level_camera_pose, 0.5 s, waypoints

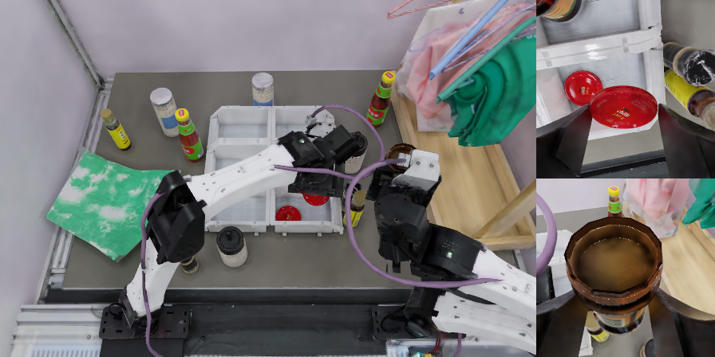R 238 683 398, 23 12 96, 97 -1 -24, 57. L 96 836 447, 15 88 45, 98 -9 -16, 66. Camera 969, -2 87 49, 100 2 0
R560671349523512596597499476057 L524709362515588545598491484066

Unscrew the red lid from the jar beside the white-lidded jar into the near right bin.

R560670349525511596597500475016 L527716364519586547598488483025
